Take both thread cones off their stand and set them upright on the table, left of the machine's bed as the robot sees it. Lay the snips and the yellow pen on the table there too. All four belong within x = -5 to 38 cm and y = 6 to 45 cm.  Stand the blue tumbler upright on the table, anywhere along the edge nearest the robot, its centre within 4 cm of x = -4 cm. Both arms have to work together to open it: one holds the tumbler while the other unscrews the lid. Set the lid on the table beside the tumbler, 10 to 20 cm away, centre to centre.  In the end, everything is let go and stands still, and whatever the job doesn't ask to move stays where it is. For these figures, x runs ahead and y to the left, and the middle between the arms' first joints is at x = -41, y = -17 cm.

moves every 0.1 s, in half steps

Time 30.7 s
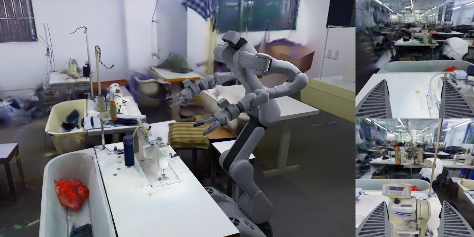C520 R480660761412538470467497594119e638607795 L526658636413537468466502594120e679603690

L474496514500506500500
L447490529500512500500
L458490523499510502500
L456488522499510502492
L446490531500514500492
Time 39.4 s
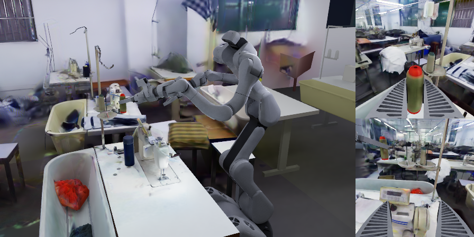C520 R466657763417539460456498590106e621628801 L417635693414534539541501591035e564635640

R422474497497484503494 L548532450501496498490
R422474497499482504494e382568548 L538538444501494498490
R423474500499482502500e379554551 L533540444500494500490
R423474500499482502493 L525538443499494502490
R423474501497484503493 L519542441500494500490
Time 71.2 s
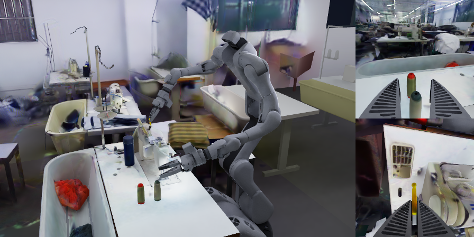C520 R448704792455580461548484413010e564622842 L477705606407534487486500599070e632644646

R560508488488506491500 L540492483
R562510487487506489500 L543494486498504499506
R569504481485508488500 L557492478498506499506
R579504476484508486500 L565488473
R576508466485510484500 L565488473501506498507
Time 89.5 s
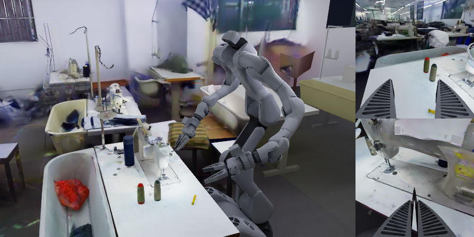C520 R497727721447565445428501570011e605636813 L531695580407538499499500600097e657622639

R509500441499458502490
R509500435499458502490
R508498431499458502490
R508498431501466503490
R506498432501476503490
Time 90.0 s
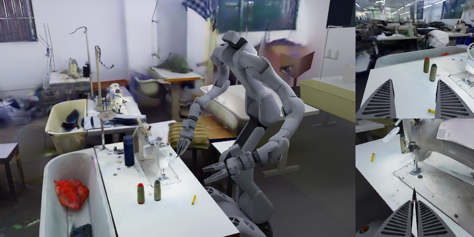C520 R502728705468565431410501543011e589642817 L531695580407538499499500600097e657622639

R507498428499480502490
R507498428499486502490
R507498428499492502490
R510498427499494502490
R508498426
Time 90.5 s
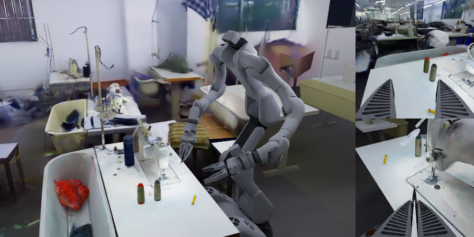C520 R508729687475565428406501533011e583648809 L531695580407538499499500600097e657622639

R508496426
R510496425
R510498425
R513498424499498502490
R513498424
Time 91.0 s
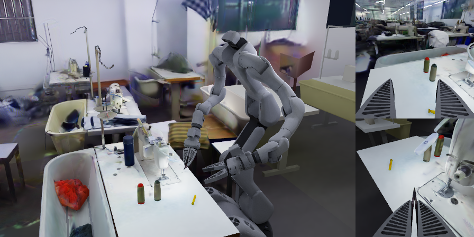C520 R513730669476565428405500532011e582652796 L531695580407538499499500600097e657622639

R510498425
R510498425
R513498424
R511498423
R509500422
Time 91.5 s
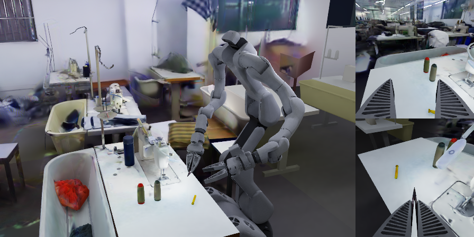C520 R517731652476565428405500532011e581653782 L531695580407538499499500600097e657622639

R507500422
R503500422
R497502420
R494502419497502501490
R485504418497506501490e489484419
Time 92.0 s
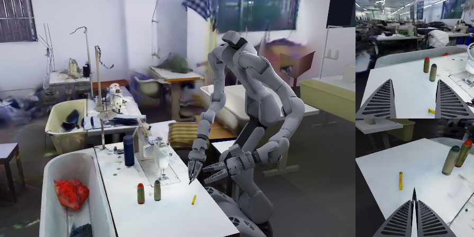C520 R519734634475565428406500534011e579652766 L531695580407538499499500600097e657622639

R478506420497506501490e484480415
R480502433498506499490
R473510439498506499490
R472520437497506501490
R479528454
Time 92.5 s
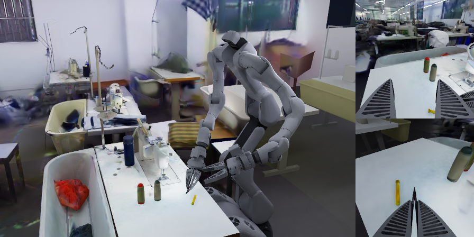C520 R515739619471565430407500538011e574647749 L531695580407538499499500600097e657622639

R487530472
R490522488e469496485
R492510493e474500497
R488502498499502502528
R491500501500502500528
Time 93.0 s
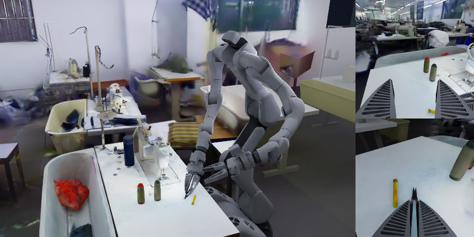C520 R513744617470564430408500539024e570646745 L531695580407538499499500600097e657622639

R497496497500500500523
R499496497498500499505
R499498497
R499498497
hold
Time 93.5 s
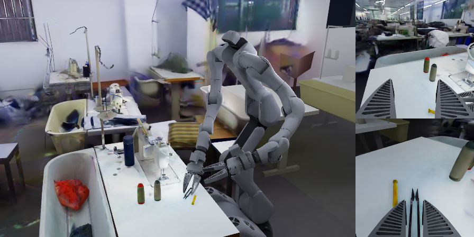C520 R513743617470564429408500539037e570646746 L531695580407538499499500600097e657622639

R513474511
R528450523
R548432539
R554426552
R536456536e529514549
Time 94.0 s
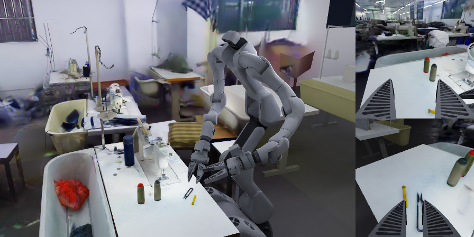C520 R520728622470563428408501539037e578650757 L531695580407538499499500600097e657622639

R515492518e506506519
R501506509
hold
hold
hold
R507476522497496501506
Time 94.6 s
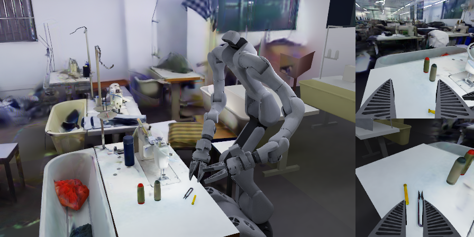C520 R521727625470563429408500539038e579651762 L531695580407538499499500600097e657622639

R515452542493490502506
R529432562490486503510
R534424576488484504508
R531420584488482504512
R521422589490482503509
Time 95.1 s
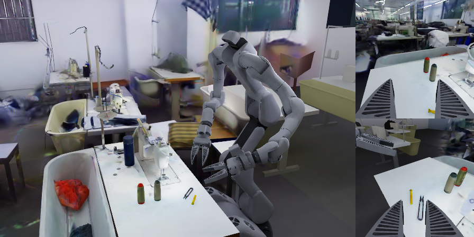C520 R527707639478554419403501526052e580654784 L531695580407538499499500600097e657622639

R500424594490486503512
R486428595492488504509
R479448582495492502510
R474462565497496501507e495486554
R472470558498496499500
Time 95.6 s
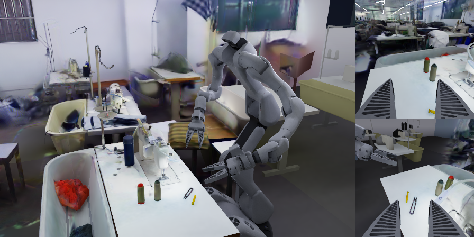C520 R520691659483549415402500519066e576651804 L531695580407538499499500600097e657622639

R472470554498498499506
R464474553500498500506
R464474553
R461476554500500500506
R464476553498500499506
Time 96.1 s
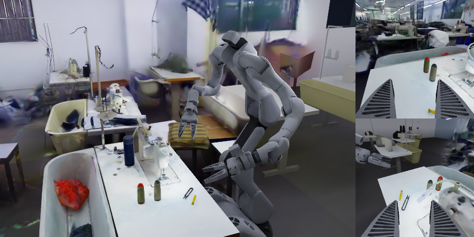C520 R510684672483549414402500519073e572648813 L531695580407538499499500600097e657622639

R464476551
R464476553500498500506
R464474553500498500506
R462474550
R459476547500500500506
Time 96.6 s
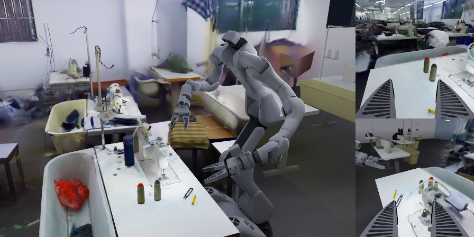C520 R498677685484548414402500518080e568644819 L531695580407538499499500600097e657622639

R456476545500500500505
R452478544
R444482537503504499505
R436484530505508498505e467508486
R431480526505508498500
